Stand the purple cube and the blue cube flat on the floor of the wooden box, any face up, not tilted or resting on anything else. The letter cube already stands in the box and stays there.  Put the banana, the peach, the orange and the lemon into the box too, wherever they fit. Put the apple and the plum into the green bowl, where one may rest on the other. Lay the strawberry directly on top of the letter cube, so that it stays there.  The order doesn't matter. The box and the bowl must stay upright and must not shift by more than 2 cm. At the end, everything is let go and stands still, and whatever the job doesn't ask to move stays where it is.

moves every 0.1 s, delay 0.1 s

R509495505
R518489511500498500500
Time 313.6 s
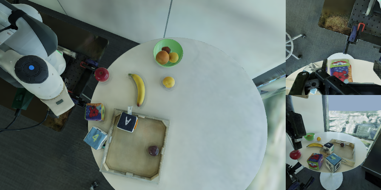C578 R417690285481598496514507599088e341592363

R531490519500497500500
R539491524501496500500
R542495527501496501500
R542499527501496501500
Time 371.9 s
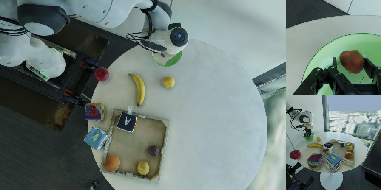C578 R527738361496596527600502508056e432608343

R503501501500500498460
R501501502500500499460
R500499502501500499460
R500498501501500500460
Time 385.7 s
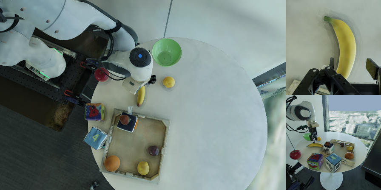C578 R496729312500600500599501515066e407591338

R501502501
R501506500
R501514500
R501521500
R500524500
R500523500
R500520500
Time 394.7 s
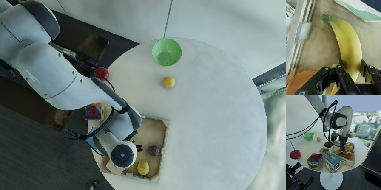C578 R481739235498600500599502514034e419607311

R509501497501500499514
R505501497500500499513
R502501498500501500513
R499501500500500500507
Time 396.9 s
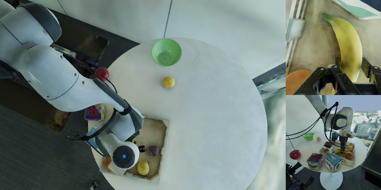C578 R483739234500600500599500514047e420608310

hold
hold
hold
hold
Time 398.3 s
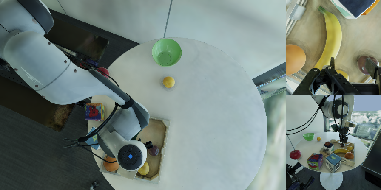C578 R493722236503600500591497542066e417604313

R534502489500476504500
R529506487500480504500
R525510487500484504500
R520512487500488503500
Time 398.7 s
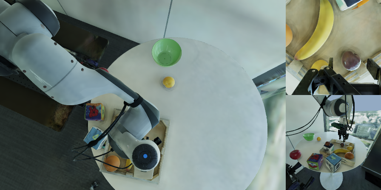C578 R503720236503600500579498562068e420608311

R517512488500491503500
R514512489500492503500
R512511490500493504500
R511510491500494504500
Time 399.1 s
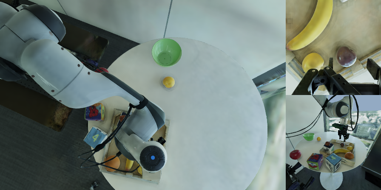C578 R508722235503600500572498569068e423611309

R508509492500496503500
R506510492500497503500
R504512492500498503500
R502511492500499503500
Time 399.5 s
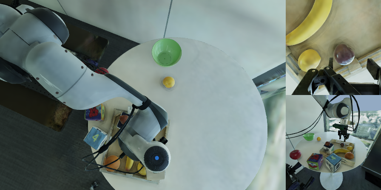C578 R510723235503600500569498572068e424613309

R502510492500500503500
R501508493500500503500
R502506493
R502506493
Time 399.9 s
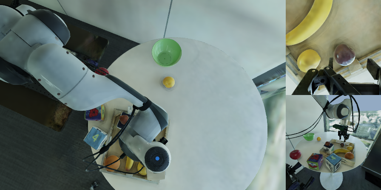C578 R510724234502600500569498572068e425614308

R501506493
R501506494
R502504495
R502502497
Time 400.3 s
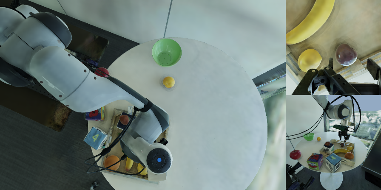C578 R510725233500600501568499573068e425616307

hold
R501498501
R499498502
R499498502
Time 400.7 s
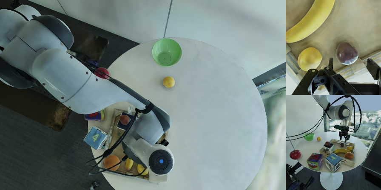C578 R511726232500600500569500573068e426617306

R498499502
R498499502
R498499502
R498499502
R498499502
R498499502
R498499502
R498499502
R498499502
R498499502
R499499501
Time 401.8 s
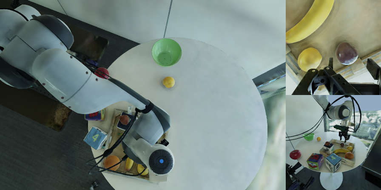C578 R511726233500600501569500572068e426617306

hold
hold
hold
hold
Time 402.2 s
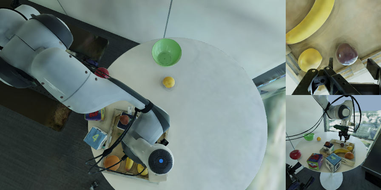C578 R510725233500600501569500572068e426617307

hold
R500504499
R500508499
R500516499
R501522498
R503524497
R505525496
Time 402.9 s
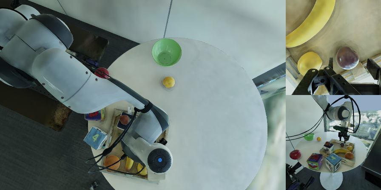C578 R509728234499600501569500572068e426617306

R506523495
R506517495
R507515495
R507513495
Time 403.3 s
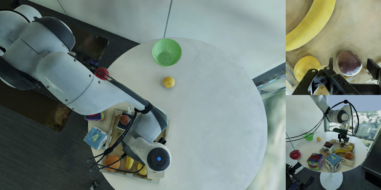C578 R509733234499600501569500572068e427619306

R507513495
R506513495
R506513495
R506511495
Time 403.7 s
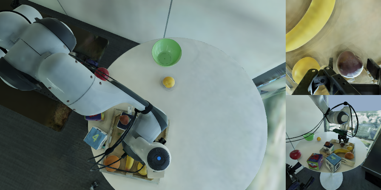C578 R509735234499600501569500572068e427619305

R506509495
R506507495
R506507495
R506506495499499499460
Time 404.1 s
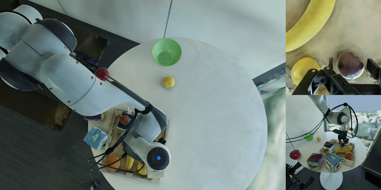C578 R509736234499600501569500572068e428620305

R505504496499499499460
R504500497500499499460
R503497497500500500460
R502497498500500500460
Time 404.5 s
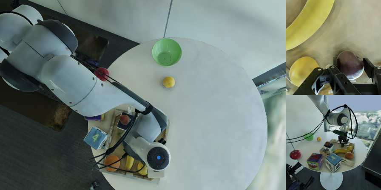C578 R510737233500600500569500572054e428621305

R502498499500500500460
R501498499500500500460
hold
hold
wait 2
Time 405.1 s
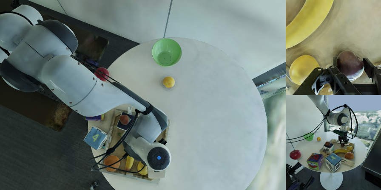C578 R510737233500600500569500572054e428621305

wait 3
R499490501
R499480501
R499469506501499501490
R499460511
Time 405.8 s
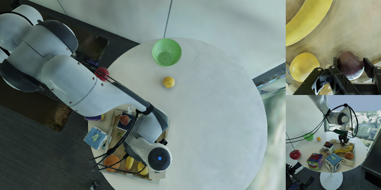C578 R511735232501600499569500572054e428620305

R500455529502498502490
R502453545503497503490
R502461554503497504490
R501470558503497504490
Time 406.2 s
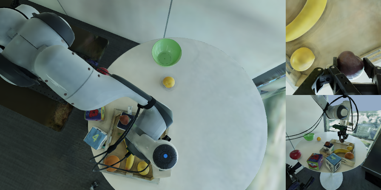C578 R514724238499600501567500574054e427616308

R498479556502497504490
R495485554502498504490
R494487552502498504490
R494488551502498504490
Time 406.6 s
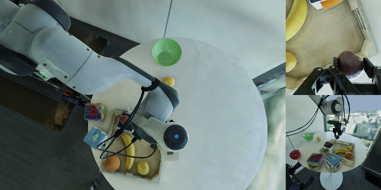C578 R518718254497600504564499577054e427612315

R494488551502497504490
R495488552502497504490
R495489552502497505490
R495489551502497505490
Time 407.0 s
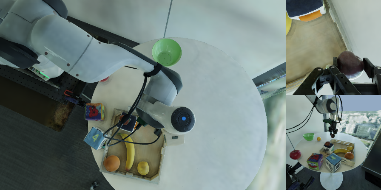C578 R521716268494600507561499579054e426609319

R495490551501497505490
R495490549501497504490
R496490549501496504490
R496490549501496505490
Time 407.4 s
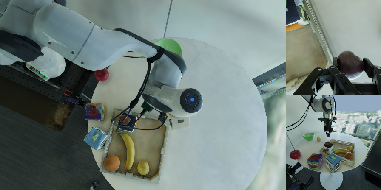C578 R524714283490599509558499582054e427608324

R496490548501496505490
R496490548501497505490
R498489548501497505490
R499489546501497504490
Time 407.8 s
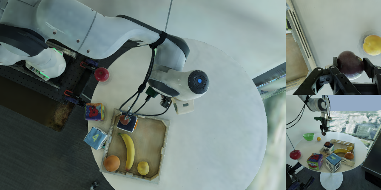C578 R525713298485598511554499584054e428607327

R501488546501497504490
R501488546501497504490
R502488545501497505490
R503489545501497505490
